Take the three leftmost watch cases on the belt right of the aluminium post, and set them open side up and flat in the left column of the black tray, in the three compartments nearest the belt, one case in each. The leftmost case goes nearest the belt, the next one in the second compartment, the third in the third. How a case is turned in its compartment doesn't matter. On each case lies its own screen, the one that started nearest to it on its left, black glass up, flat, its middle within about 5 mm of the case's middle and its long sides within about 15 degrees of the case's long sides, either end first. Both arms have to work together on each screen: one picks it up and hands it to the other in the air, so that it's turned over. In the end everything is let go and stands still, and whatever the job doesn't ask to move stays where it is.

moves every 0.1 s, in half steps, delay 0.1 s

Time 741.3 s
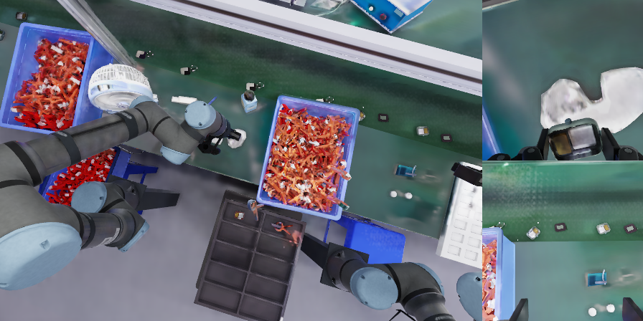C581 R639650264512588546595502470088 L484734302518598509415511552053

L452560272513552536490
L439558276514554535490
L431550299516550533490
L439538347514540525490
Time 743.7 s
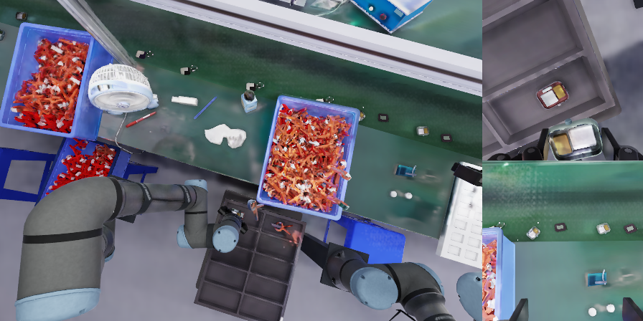C581 R639650264512588546595502470088 L489771225508598517424495565053

L493612346499484488490
L489588378497488490490
L491560419498492494490
L493536454499494496490
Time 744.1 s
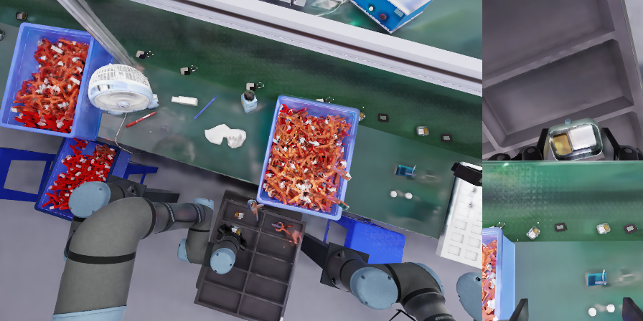C581 R639650264512588546595502470088 L488784207512598517420499560053

L497520476
L499510490
L501506496
hold
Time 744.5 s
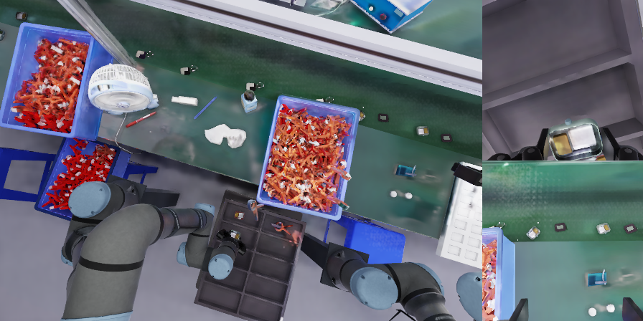C581 R639650264512588546595502470088 L487786204512598517419500559053

hold
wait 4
L500510500
L498522501
L498534501
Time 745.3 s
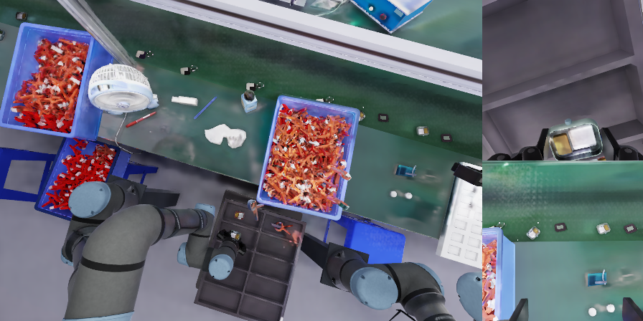C581 R639650264512588546595502470088 L487787204512598517419500559053

L498542501
L498546499
L498548499
L499546498
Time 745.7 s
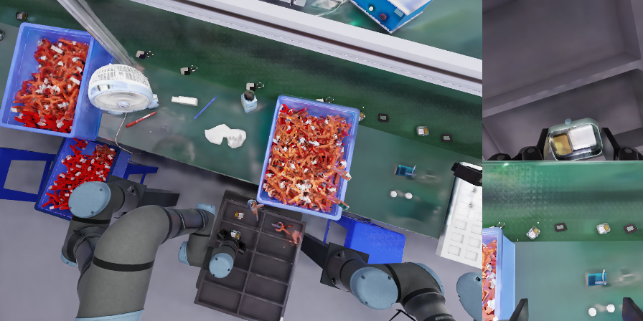C581 R639650264512588546595502470088 L487792204512598517419500559053

L499538498
L499530498
L499520498500500500514
L499512498500500500507
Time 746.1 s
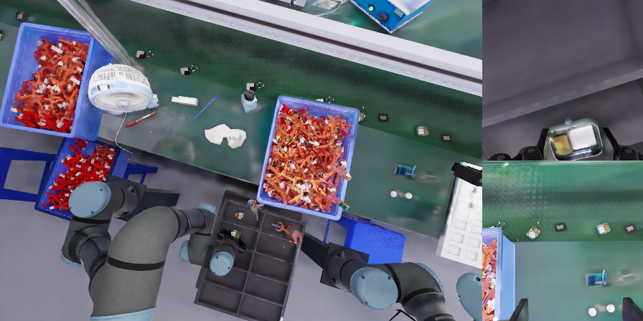C581 R639650264512588546595502470088 L487796204512598517419500559053

L499506498500500500507
L499502498500500500507
L499474498500500500507
L500448500
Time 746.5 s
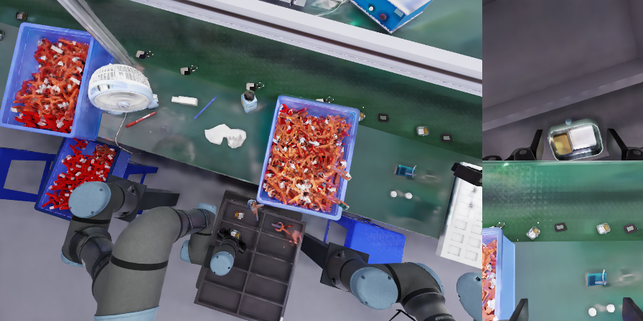C581 R639650264512588546595502470088 L487797204512598517419500559060

L498426501500500500507
L498412501500500500507
L487404535499488504507
L476400567498474507507
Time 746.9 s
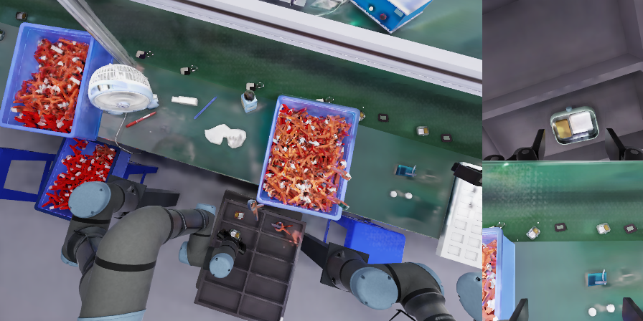C581 R639650264512588546595502470088 L487789204512598517419500559065

L467396601496460509500
L461394622495450510500
L458392633495444510500
L457392638492442509500
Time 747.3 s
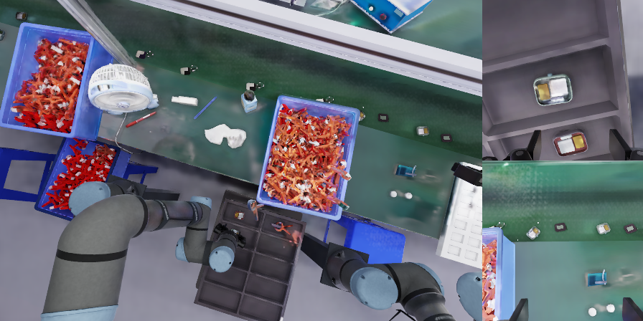C581 R639650264512588546595502470088 L484776216506598517410497544067

L455392640492440507500
L455392640492440507500
L454394641491440505500
L451394639490440503500
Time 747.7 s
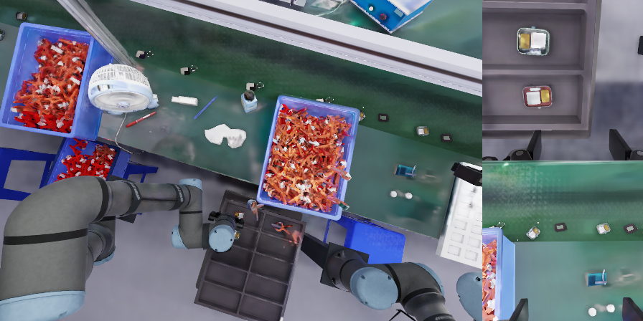C581 R639650264512588546595502470088 L479763233499599514402496521067

L449394638492440500500
L446394637491440498500
L444394635491440496500
L439394634490438495500
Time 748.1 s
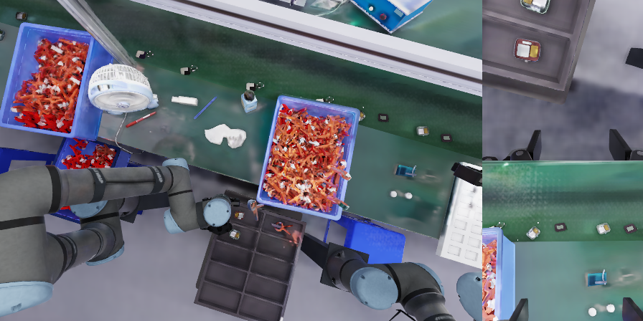C581 R639650264512588546595502470088 L473751250496599510400496496067

L436392631491438492500
L431392628491438492500
L447418597494454493500
L460446564496468495500
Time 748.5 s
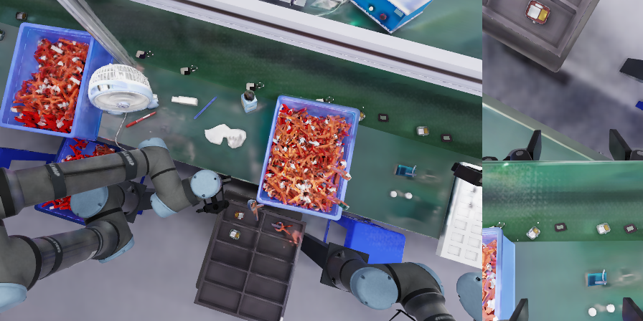C581 R639650264512588546595502470088 L466738266497600505404499471067

L475470536498482499500
L486484517499490498500
L492492507
L495496504
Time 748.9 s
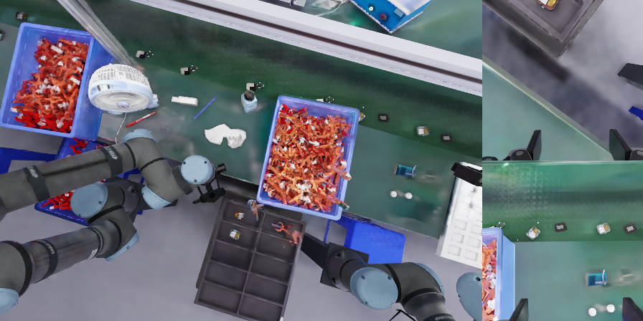C581 R639650264512588546595502470088 L464734270498600504407499464067

L496498501
hold
hold
L502502520503498503500
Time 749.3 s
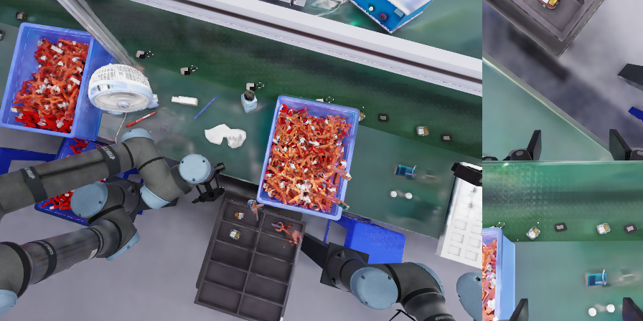C581 R639650264512588546595502470088 L463734270498600504407500463067

L505500582509486508500
L504498676519468515500
L490498786530448525500
L487498756528454523500
